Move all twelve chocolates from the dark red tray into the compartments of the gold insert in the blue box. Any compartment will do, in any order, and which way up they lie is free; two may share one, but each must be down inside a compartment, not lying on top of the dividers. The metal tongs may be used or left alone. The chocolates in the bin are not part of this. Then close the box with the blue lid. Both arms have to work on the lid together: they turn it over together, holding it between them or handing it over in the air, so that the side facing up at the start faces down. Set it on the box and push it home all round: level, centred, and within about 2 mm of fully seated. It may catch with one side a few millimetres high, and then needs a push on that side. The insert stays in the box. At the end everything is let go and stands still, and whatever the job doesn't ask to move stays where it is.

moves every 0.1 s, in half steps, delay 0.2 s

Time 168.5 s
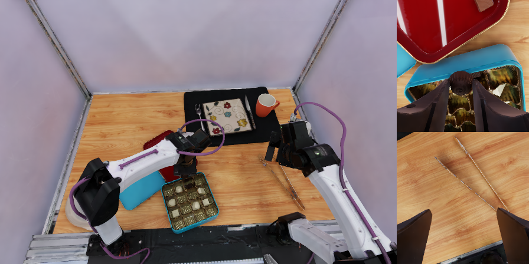C556 R578675340521581555595497468085 L489696333495596529600503506029

L532490372508452501490
L535492400510462497490
L545494425511470491490
L529504456510478497490
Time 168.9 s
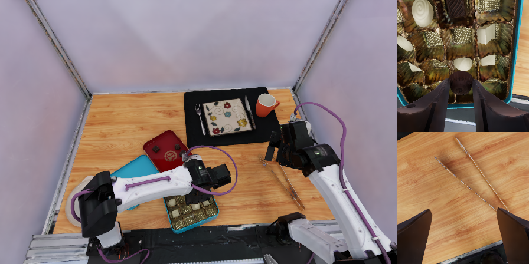C556 R578675340521581555595497468085 L498695308491595528597502524029

L507516478508484503490
L492512495508488505490
L488504503508492505490
L486502505508496505490
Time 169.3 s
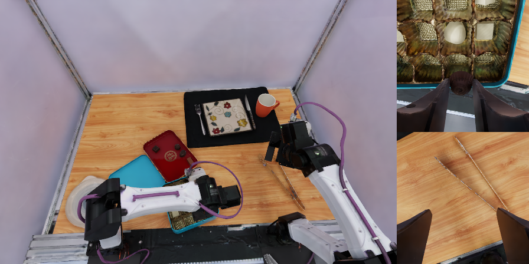C556 R578675340521581555595497468085 L503697299491595529594499533029

L486500503506500506490
L486502503506500506490
L486502503506502506490
L486502503506502506490
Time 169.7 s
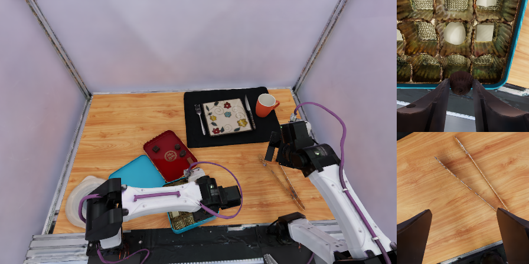C556 R578675340521581555595497468085 L503697299490595529594499535029

L486502501504502506490
L486502499
L490502499
L494500500
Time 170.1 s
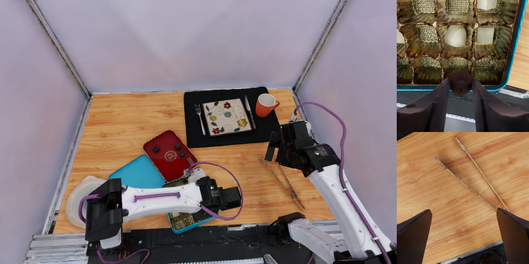C556 R578675340521581555595497468085 L503697300489594532594499535029

hold
hold
hold
hold
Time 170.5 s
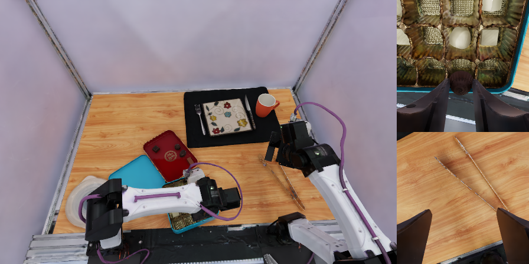C556 R578675340521581555595497468085 L502697300487594532594501535029

L508508499500500494490
L516518501501500492490
L514526499500500494490
L512526499
L510522499500500496490
L508518499
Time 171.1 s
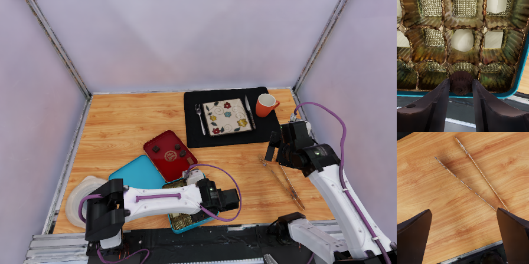C556 R578675340521581555595497468085 L501700300487594532594501535029

L514508501
L514506501
L512506501500500496514
L510506501500500498506
